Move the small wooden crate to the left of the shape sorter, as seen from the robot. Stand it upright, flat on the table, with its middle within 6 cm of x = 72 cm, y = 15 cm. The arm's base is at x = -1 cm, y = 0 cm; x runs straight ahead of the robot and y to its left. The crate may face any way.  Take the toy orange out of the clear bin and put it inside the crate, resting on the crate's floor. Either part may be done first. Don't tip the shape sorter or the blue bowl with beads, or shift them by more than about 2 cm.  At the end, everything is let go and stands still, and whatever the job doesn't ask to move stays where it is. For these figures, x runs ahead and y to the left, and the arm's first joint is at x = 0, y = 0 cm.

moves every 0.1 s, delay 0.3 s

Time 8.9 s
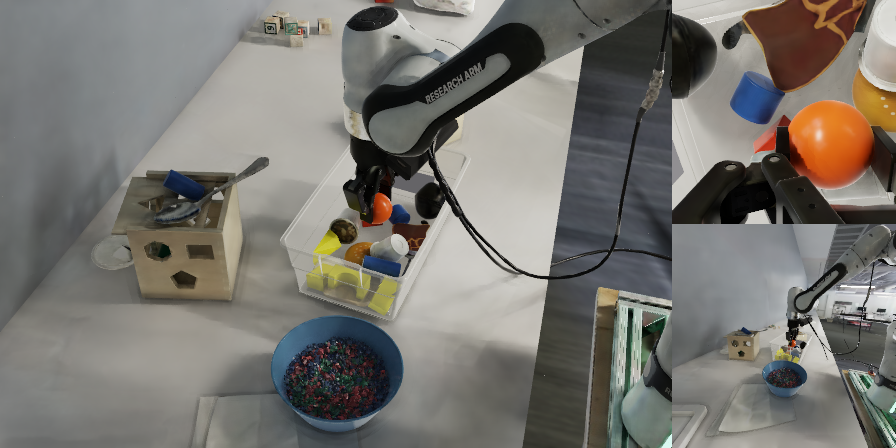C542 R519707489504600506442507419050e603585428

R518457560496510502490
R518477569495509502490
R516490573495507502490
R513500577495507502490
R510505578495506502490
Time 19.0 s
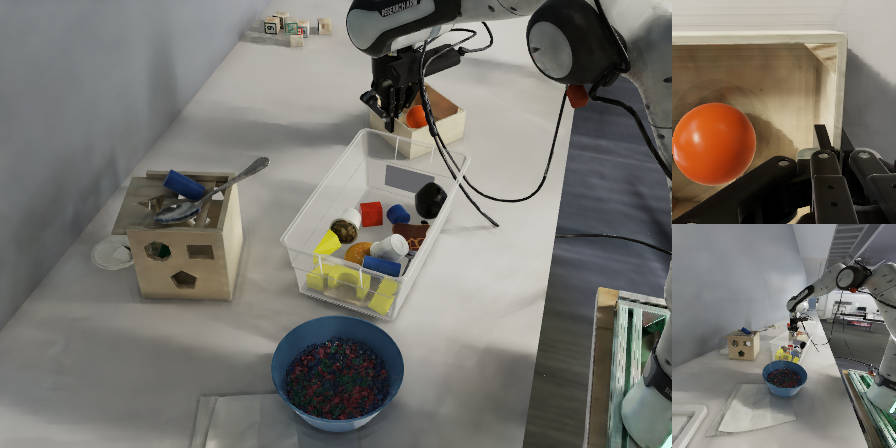C542 R529717557503600499416502445006e584609460

R499497496
R499491496
R500477497
R501463498
R501443499499496500495
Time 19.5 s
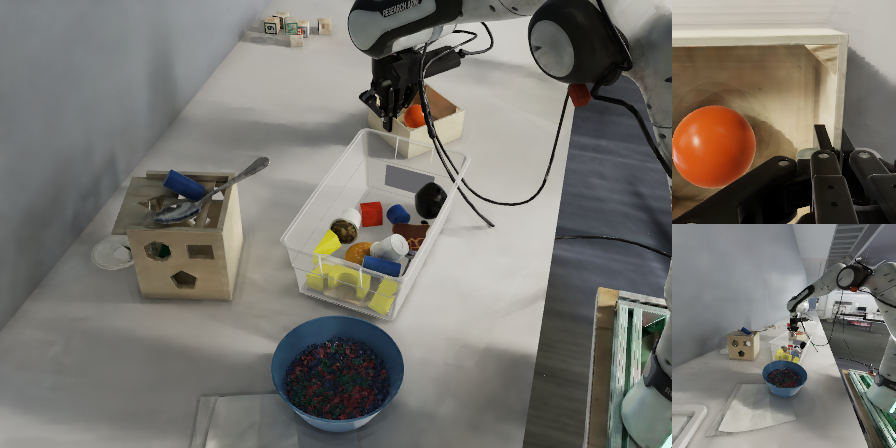C542 R528717557501600500416501446006e584608460

R502427497499493500495
R498416487499490499495
R494412478499487498495
R490416465499486497495
R486422456500486496495
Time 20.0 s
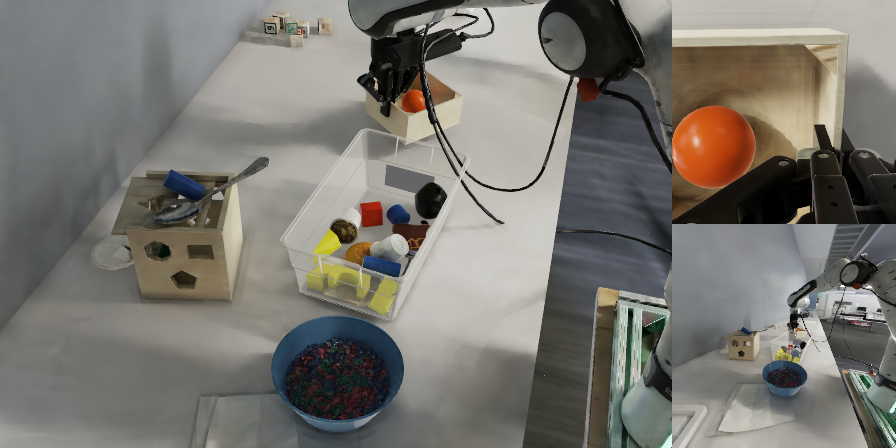C542 R526702556497600501417498444006e587603456

R481433444500485496495
R477442435500485496495
R475454427500485496495
R475462423501486495495
R476469421501487495495
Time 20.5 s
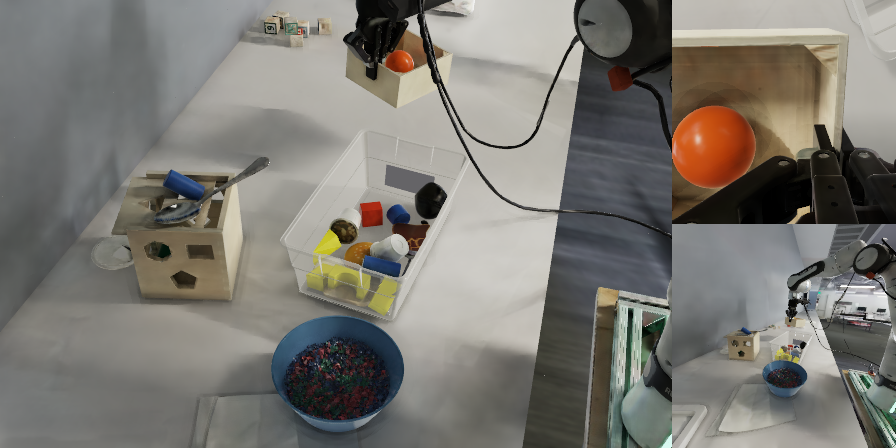C542 R516676539496600499427497432006e592595446

R476472420501488495495
R476475421502488496495
R476477423502488496495
R476479424502489496495
R475480425502489496495
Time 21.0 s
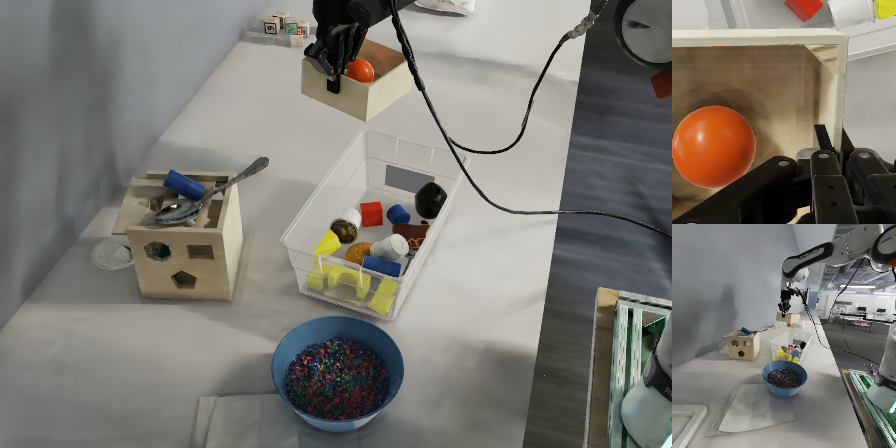C542 R501667511496600498440496420006e595590436

R474482427503489496495
R473483428503489496495
R471484429503489496495
R469485430503489496495
R466485432503489496495
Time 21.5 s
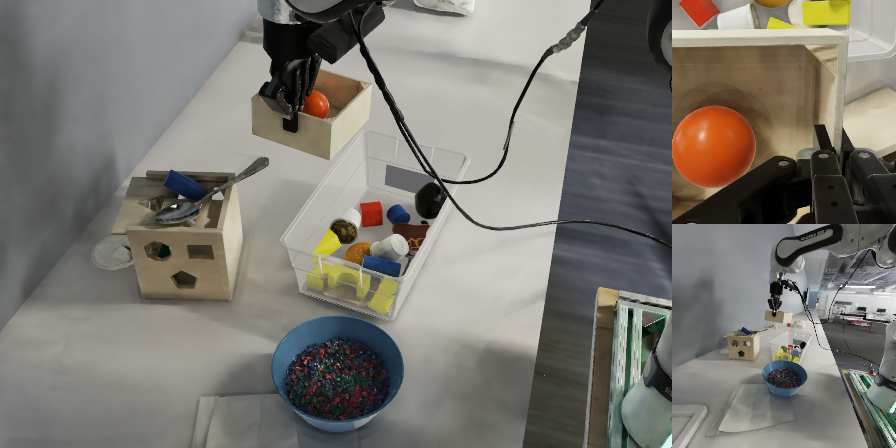C542 R485663478496600497454496411006e595588428

R461486434503489496495
R456491436503489496495
R452494438503489497495
R449501439503489497495
R446505441503489497495
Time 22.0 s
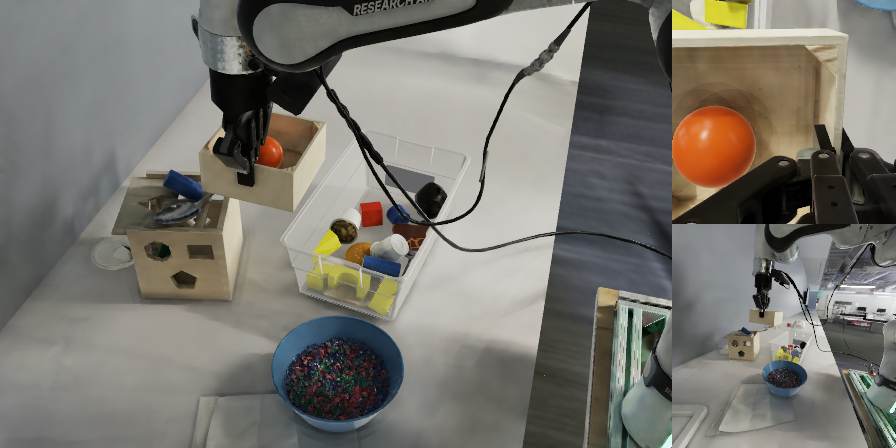C542 R472661445497600497469497405006e591589423

R444515447503490497495
R442524453503490497495
R446539468503491497495
R449551481503492497495
R457559498503495497495
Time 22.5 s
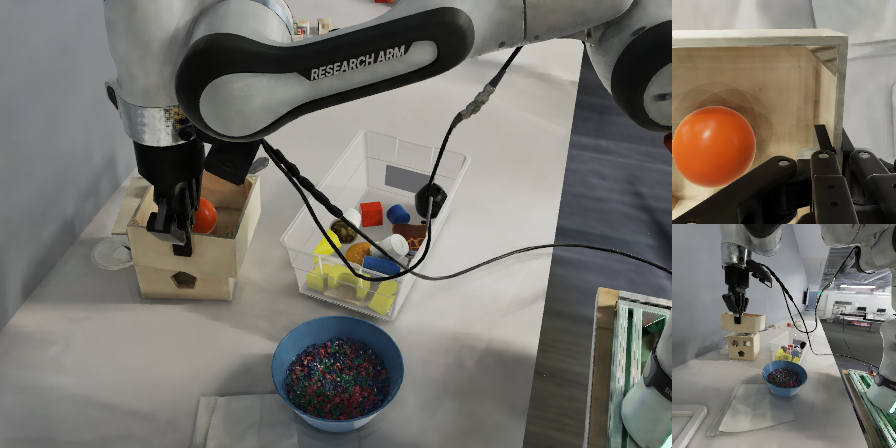C542 R453666414497600497487497401006e575598419

R462562510503497499495
R468558519503498500495
R474552524503499500495
R480540525503499501495
R484530525503498501495
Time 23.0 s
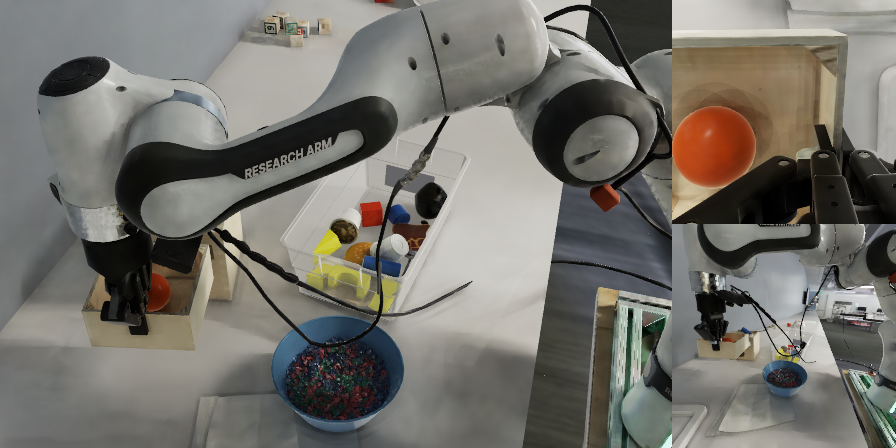C542 R441688407501600497493497400006e560611418

R488518521504498501495
R491510518504498501495
R493502515504497501495
R494497514504497501495
R495495514504497500495
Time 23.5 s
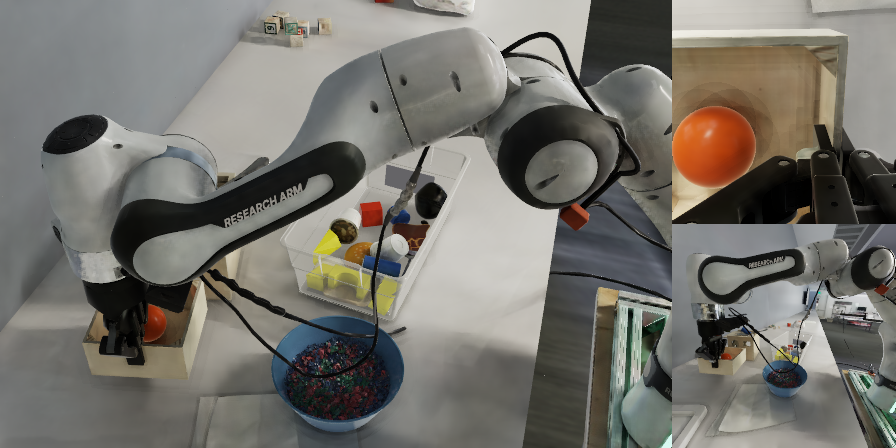C542 R437706410501600497492497400006e555619419

R495494514504498500495
R495495514504498500495
R495495514504498500495
R496495512503498500495
R498496508
R500498504
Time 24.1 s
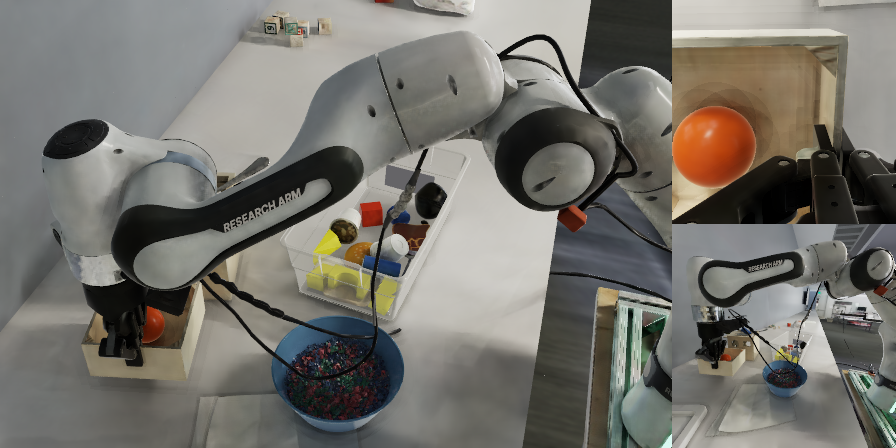C542 R436706412500600498493498400006e554620419

hold
hold
hold
R500501498
hold
